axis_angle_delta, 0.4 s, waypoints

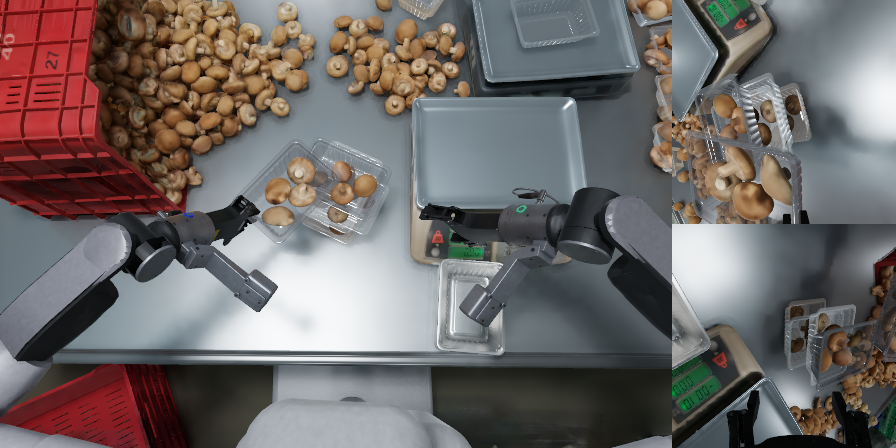R 368 -147 261, 25 51 -82, 35 74 57, 70. L 396 174 231, 42 -37 -83, -62 55 -56, 7. Camera 154 3 1037, 27 3 -96, 1 -100 -3

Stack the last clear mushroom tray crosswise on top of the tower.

right position: 0.0 0.0 0.0; gripper: 7.0
left position: 1.8 -5.6 0.0; rotation: -0.04 -0.07 1.00 6.8; gripper: 0.5
